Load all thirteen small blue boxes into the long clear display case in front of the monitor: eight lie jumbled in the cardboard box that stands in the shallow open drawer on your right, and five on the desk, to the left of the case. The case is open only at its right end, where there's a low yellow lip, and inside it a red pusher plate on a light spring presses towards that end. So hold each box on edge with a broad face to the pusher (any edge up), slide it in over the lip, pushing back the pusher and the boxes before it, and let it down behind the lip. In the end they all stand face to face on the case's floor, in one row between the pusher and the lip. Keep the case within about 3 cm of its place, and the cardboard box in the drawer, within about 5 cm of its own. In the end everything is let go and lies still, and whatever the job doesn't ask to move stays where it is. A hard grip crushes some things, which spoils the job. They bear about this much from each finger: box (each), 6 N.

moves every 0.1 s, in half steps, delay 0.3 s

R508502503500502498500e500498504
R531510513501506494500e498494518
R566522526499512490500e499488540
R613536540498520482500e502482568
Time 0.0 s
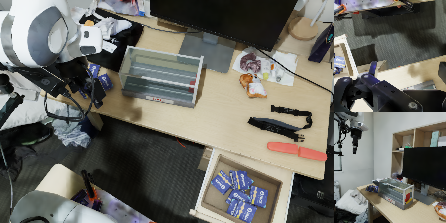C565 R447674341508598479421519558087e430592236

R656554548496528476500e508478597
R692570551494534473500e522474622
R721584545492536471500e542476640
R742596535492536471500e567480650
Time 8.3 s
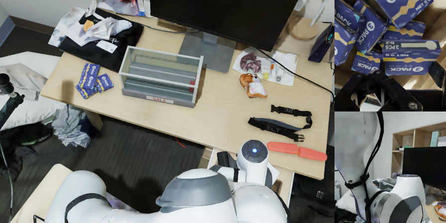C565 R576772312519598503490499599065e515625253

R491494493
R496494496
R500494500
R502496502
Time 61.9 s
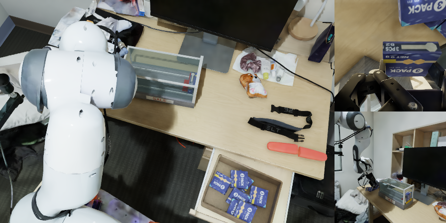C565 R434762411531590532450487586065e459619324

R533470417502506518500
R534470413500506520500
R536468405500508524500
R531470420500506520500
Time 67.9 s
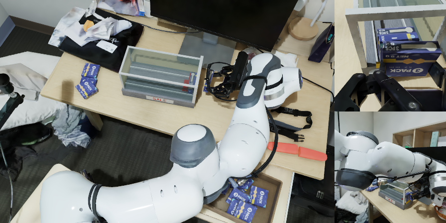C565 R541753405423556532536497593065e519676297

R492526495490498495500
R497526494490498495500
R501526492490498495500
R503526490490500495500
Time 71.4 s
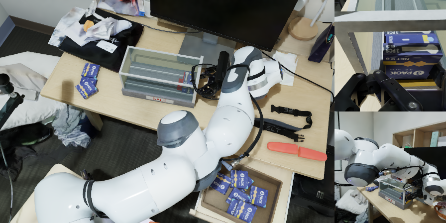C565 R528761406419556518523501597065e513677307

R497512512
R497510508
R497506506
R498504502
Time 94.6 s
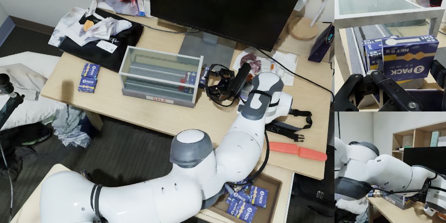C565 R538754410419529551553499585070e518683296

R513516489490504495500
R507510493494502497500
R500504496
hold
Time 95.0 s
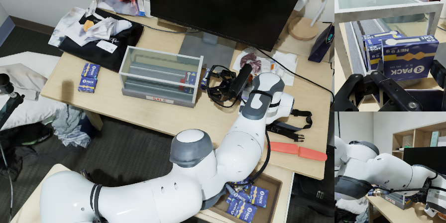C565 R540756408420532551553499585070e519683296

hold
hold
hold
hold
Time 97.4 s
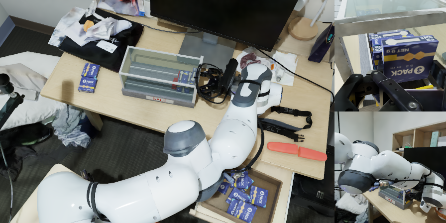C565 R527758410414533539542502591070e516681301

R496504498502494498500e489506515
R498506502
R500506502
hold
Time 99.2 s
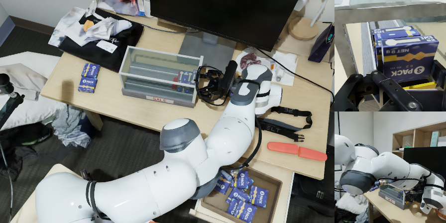C565 R527761408413533537540501592070e514684303

R504510504
R501506506
R501506506
R501506506
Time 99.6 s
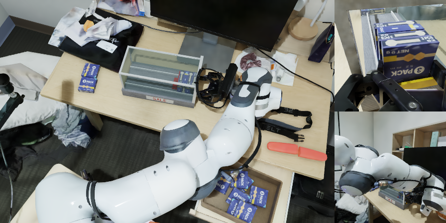C565 R527762407413533538540501592070e514685303

R501504506
R502504504
R502504504
hold
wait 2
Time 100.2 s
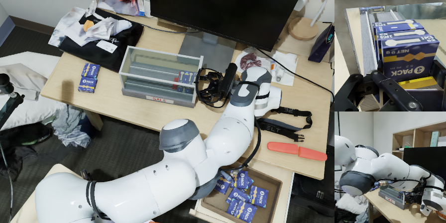C565 R527763408414534538540501592070e514685303

hold
hold
R506500501500502502506
R510500501500502502506
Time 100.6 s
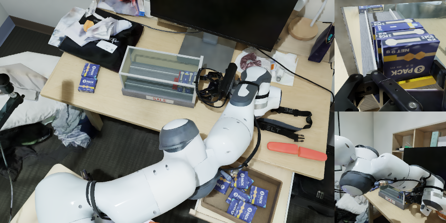C565 R527763408414534538541501591070e514685304

R520496498500504502505
R529492494500508502500
R546478480500510502500
R561468467500512502500
R577448448505504494512
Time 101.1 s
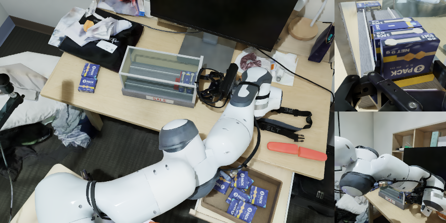C565 R529763408415535540542500591076e514686303

R582430435507494485512e531440467
R566420429510480475509
R548418430511468471500
R528416432511460469500
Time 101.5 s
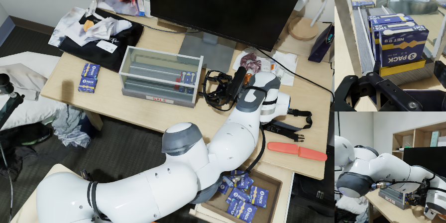C565 R540761404418536545547496588088e516683301

R516424429511454467500e511418493
R508424428511452465500
R500424426511450465500
R488418425509454465500
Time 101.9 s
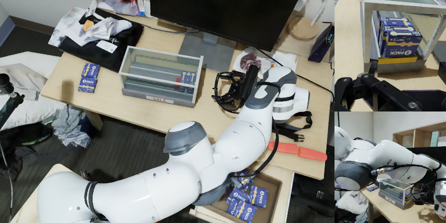C565 R548751398419544540536483592088e518676299

R479414422509458467500
R467412421509462467500
R459412422509464465500
R438418426509464463500
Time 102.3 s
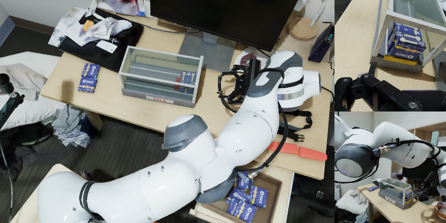C565 R550740393422556529513470594088e518664298

R421422433511464463500
R401434439509464463500e440320425
R391446440509466461500
R410466444505474470500
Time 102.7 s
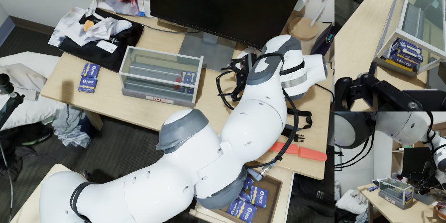C565 R547726388429567523491460591088e516641291

R408478446505474470500
R408482452507474468500
R421486461506478472500
R413484464507476470500
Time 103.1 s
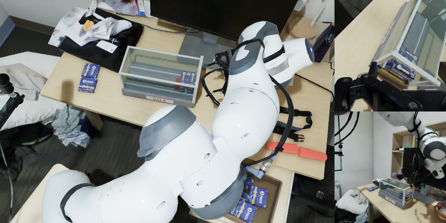C565 R537719386436574520476456587088e510625285

R408482468509474467500
R420484469507478470500
R412484470507478470500
R408484474509476469500
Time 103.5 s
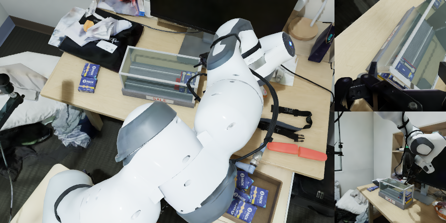C565 R526718385443580518463455581088e503614282

R416486475508478473500
R412488474509478471500
R408490476509478469500
R416494477509480471500
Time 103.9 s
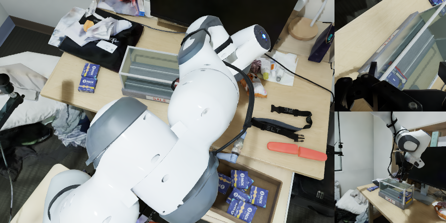C565 R513716386452586518448456573088e492604280

R412496478507478468500e388446490
R409500480507478468500
R413500482507478468500
R411506484507478468500
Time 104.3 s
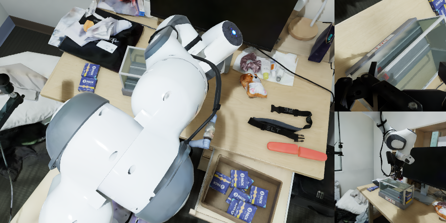C565 R502716387459589520439457566088e483598280

R413508486507478466500
R413510488507478466500
R412514492507478466500
R414516497507478466500
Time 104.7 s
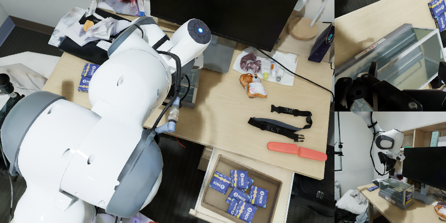C565 R488715388466591523429460557088e471593280

R412518500507478466500
R432514498504482472500
R431518504504482474500
R427520510506482474500
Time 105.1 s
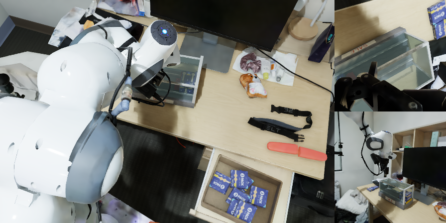C565 R472717390476594526419466548088e457591281

R414524517508482477500
R422520515506486482500
R412524520507486489500
R411528526507484489500
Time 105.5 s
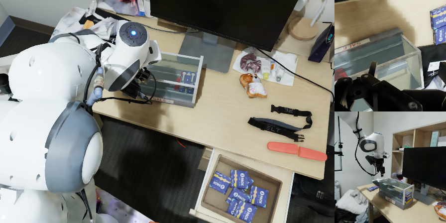C565 R464720391487595528412476541088e452590282

R403534530509484489500
R416532523506486495500
R414538525505488494500
R419542529505488490500
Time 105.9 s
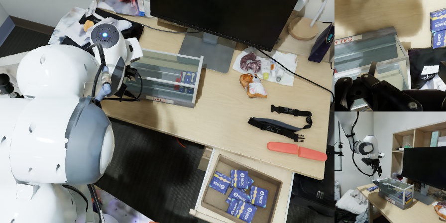C565 R454723395494595531407483534088e456592285

R413546537507486489500
R425538532505488492500
R427544534505490492500
R432552538507490491500
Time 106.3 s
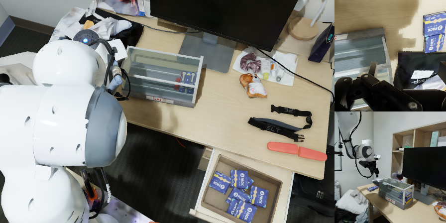C565 R443728398497594534405487528088e458594291

R428560542507488489500
R437554535505490492500
R437560537505490492500
R440564539505490492500
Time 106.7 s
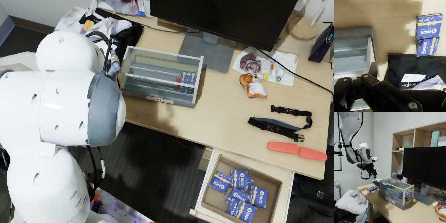C565 R434735402500593536403491524088e456598300

R440570541505490490500
R447562536505492492500
R453560532505492494500
R461554531505494494500e488546551
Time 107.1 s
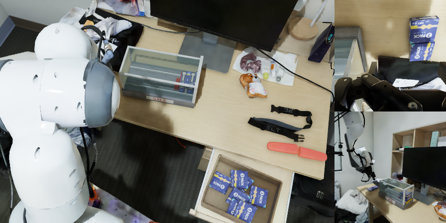C565 R427742405502593538402494521088e453603308

R468548527505494494500
R472542526503494494500
R476536522503496492500
R478528518503496492500
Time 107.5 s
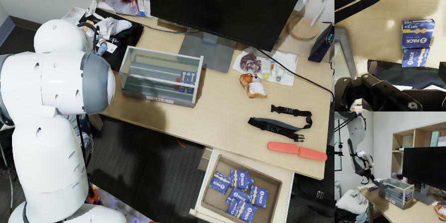C565 R421750408502592539402495518088e449609316

R481524516503498492500
R483522515503498492500
R485520515503498492500
R485520513503496492500
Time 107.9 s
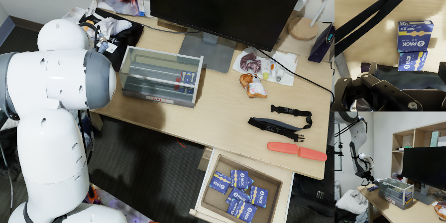C565 R418755410502592540401496516088e449613320

R487518511503498492500
R489512507503498494500
R491508507503498494500
R494506505503498494500
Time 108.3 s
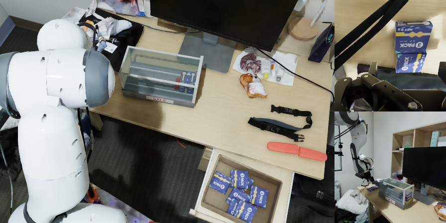C565 R417757412503592540401497515088e448615322

R494504505503498494500
R494504503503498494500
R492504503
R494502501
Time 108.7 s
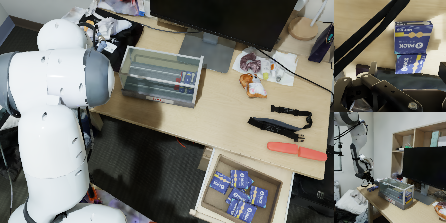C565 R417758412503592540401497515088e447616322

R496502502
hold
hold
hold
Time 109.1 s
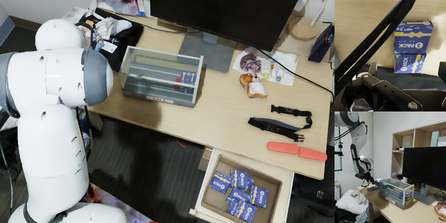C565 R416758413505591541401499514088e446616323

hold
R494522505506500501500
R487546511510500499500
R483564517514500497500
R478572522512500497500
R480564522510500497500
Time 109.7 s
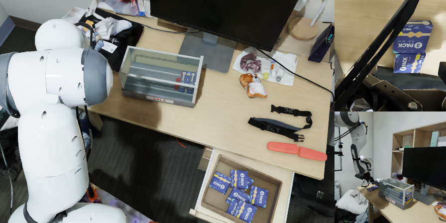C565 R416759413505590543401499514088e446618323

R484554521506500499500
R490544517
R495534514
R497528510
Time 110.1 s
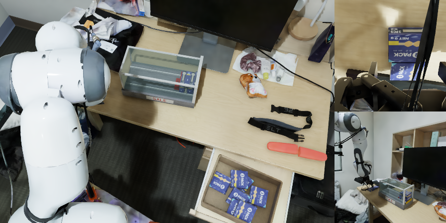C565 R413769415507587549401500514088e443625328

R497524506
R498524504
R498524502
R498522502
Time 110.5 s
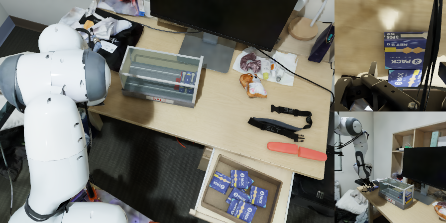C565 R412773417507587549401500514088e443629331

R498520500
R498514500
R498508498
R498506498
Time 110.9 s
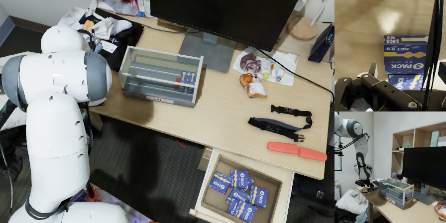C565 R412776418507587549401500514088e443631332

R498504496
R498504496
R498502496
R500502496
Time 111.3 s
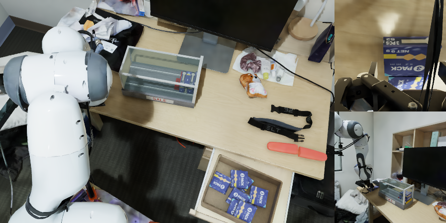C565 R412777418507587549401500514088e442632333

hold
R504500498
hold
hold
hold
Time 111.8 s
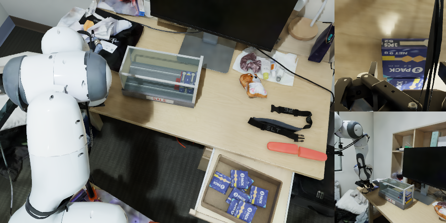C565 R412777418507587549401500514088e442633333

hold
hold
R498498498500500500477
R498498498500500500477
R498498498500500500480
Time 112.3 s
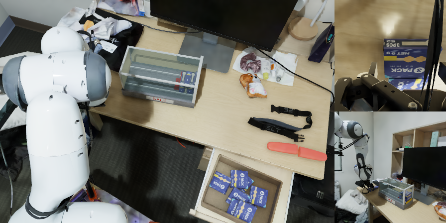C565 R412778418507587549401500514088e442633333

R500498498500500500491
hold
hold
hold
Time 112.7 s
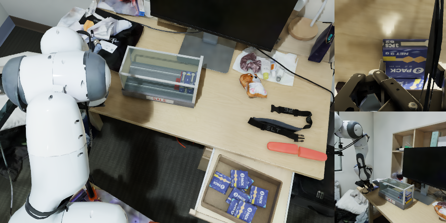C565 R412778418507587549401500514065e442632333

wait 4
R500484498
R500470498
R500448498
R500432496
R501442494
R503460490
R503478488
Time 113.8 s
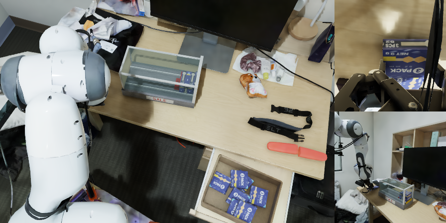C565 R412775418507586550401500515065e442631332

R503492488
R503496490
R501496494
R500496496
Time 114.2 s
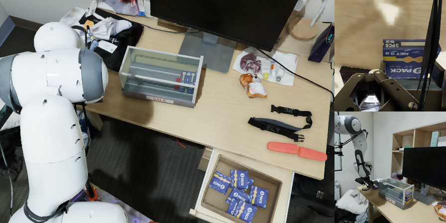C565 R412769418507586550401500515065e442626329

R500494498
R500496498
hold
hold
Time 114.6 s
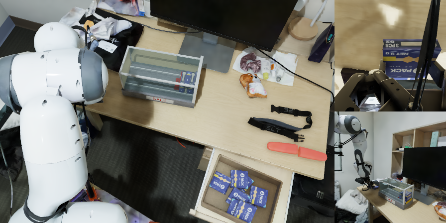C565 R412769417507587549401500514065e442626329

hold
hold
R506484476
R514468451500502502500
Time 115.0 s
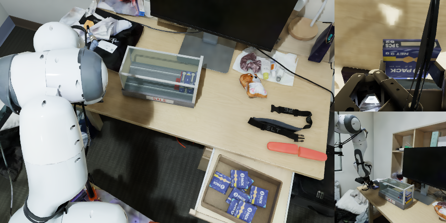C565 R412768417507587549401500514065e442625328

R527446416495512512500
R541426393490520521500
R553420394488524525500
R561424401488526525500
R560432411490526523500
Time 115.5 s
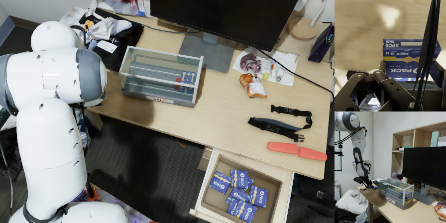C565 R413764409505589546401496517065e443619324

R559442417490526523500
R561448423488526523500
R562450429488526523500
R568454436488524523500e542454435
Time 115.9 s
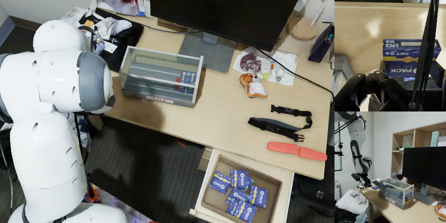C565 R422754395498592540405486528065e449609315

R574456438488522521500e565458427
R565468447490518517500
R556472453491512513500
R541478463493508507500
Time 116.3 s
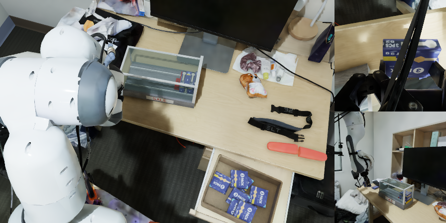C565 R431748387491593535413476542065e455603307

R545482468491508507500
R538484477494506505500
R546482480491510507500
R543482486493508507500
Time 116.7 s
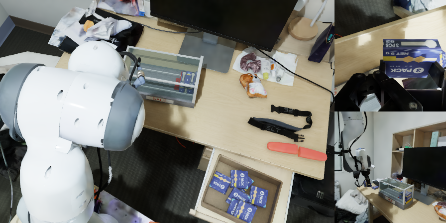C565 R438745382486593533417471548065e465600299

R556478485493512513500
R563476487492516519500
R573472490490518525500
R579466497491520529500
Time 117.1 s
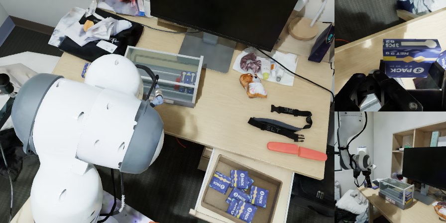C565 R446743376485595529421471554065e475598289

R580460507495520534500
R579456513497522534500
R581452519497522534500
R586450524497522534500
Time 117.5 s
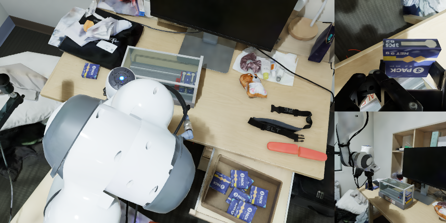C565 R459742368480595522430470564065e488601277

R592450528499522532500
R596450528499524532500
R602452527497524530500
R606452525497524530500
